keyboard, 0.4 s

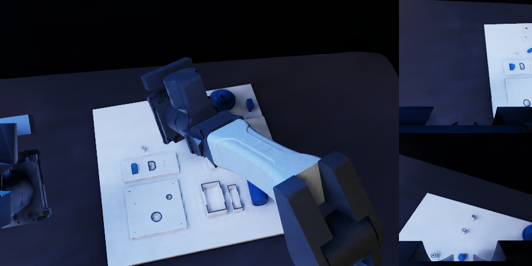R -59 741 541, -41 58 70, 86 0 51, 28. L -259 639 303, -12 79 60, 98 1 19, 23. Camera 823, 0 82 58, 100 0 0

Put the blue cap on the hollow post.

R> f1 L> s1
